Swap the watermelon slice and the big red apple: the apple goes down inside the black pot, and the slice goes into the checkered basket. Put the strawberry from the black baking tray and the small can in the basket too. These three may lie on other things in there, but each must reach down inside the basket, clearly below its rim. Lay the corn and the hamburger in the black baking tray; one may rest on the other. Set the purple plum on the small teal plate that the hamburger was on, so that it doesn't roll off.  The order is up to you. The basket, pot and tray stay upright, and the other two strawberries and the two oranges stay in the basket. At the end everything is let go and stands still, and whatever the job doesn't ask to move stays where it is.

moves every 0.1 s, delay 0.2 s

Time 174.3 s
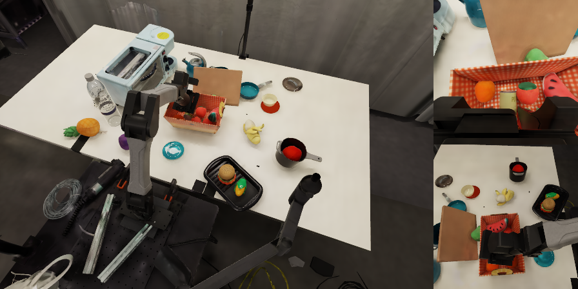C557 R464720437518585550594500466057

R501496502
R501496502
R501496502
R502496502
R501496502
R501496502
R501497501
R501498500
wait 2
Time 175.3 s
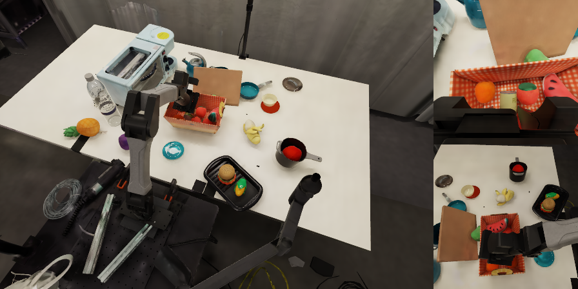C557 R464720437518585550594500466056

R500484500500499500500
R500469500500498500500
R500451500498489501500
R499440498497481501500
R496439494495474501518
R495446487493472502518
R490461479489470502509
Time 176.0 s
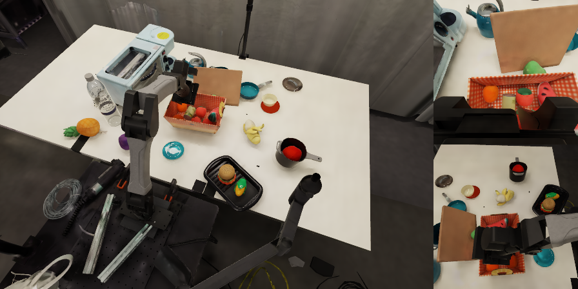C557 R465707441515584552597499474061

R484476474487469502500
R476492470485468502500
R470504466483468502500
R463510463483468501500
R457508463485468501500
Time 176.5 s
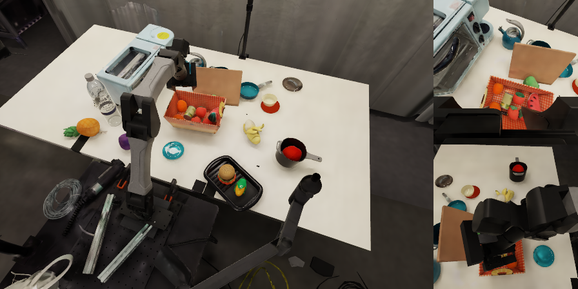C557 R463686440500585553600497506074

R452505465488469501500
R452502464490471500500
R460498465493477500500
R463495467496479500500
R463495468498481500500
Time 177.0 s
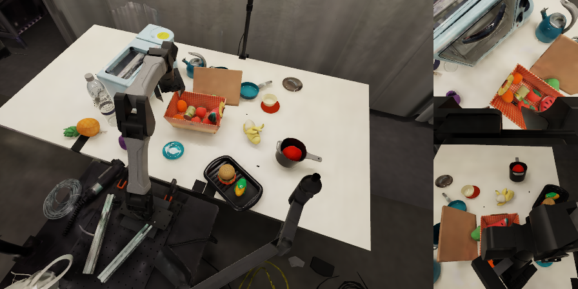C557 R448689430484592535592500540074

R461498468498481499500
R469499476498485500500
R469501479499485500500
R469502478499485499500
R465505471498484499500
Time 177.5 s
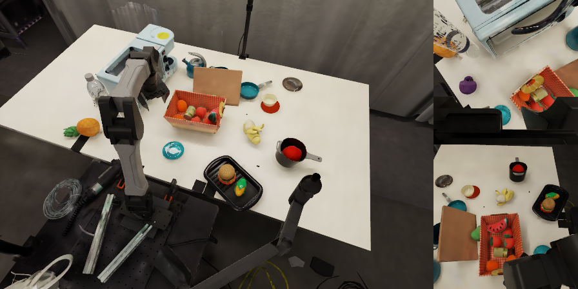C557 R434689420479594527581501558074

R473501479500487499500
R472501480501486499500
R472503480501486498500
R468506476500484498500
R474504481500487498500
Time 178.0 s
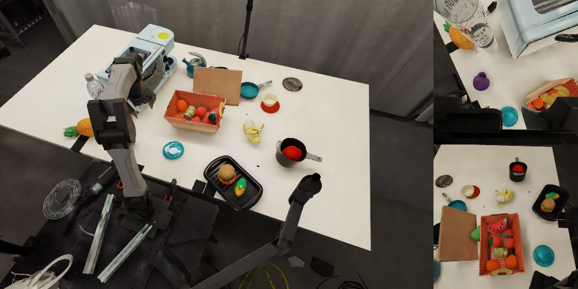C557 R421691412476595520569503572074

R473506481501485498500
R474508480501483497500
R477508479500484497500
R476509481500481497500
R480510484501481497500
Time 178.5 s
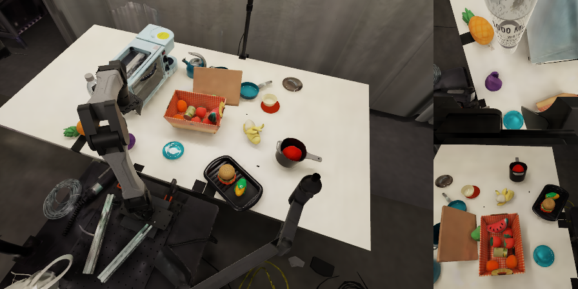C557 R409694404476596513555503584074

R485510485501482497500
R492506489501487498500
R494506493501487498500
R496507494501487498500
R496509493501487498500
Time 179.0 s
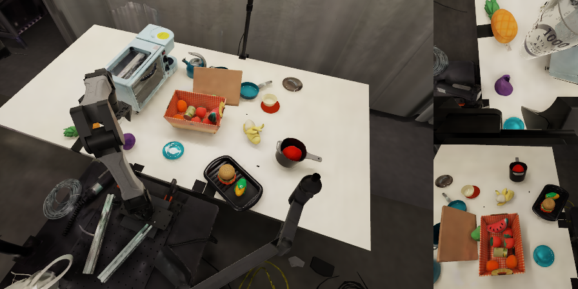C557 R400698399477597506536503593074

R496511492500487497500
R497510492500489498500
R498510495500489498500
R500512495499489498500
R501513495499488497500
